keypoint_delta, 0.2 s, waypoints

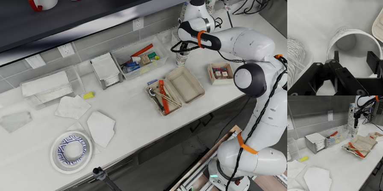R 254 981 818, 0 100 -1, -44 -1 -90, 52. Camera 1119, 1 89 46, 100 -1 0

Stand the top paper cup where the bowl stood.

R500502497499498500502500508
